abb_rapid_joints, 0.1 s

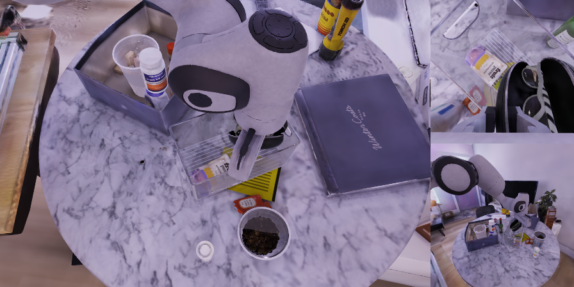R joints -21 46 8 -87 -8 134 -118, 690 -178 159, 2 0 -100, 46 89 1, 12. Camera 593 -433 670, 3 45 -89, 100 -7 0
MoveAbsJ [-21.0,45.8,7.9,-87.4,-7.5,134.1,-117.9], vmax, fine, tool0;
g_MoveTo 12.5;

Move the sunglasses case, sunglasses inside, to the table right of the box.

MoveAbsJ [-22.3,34.0,9.0,-92.9,-6.6,125.3,-117.6], vmax, fine, tool0;
g_MoveTo 10.5;
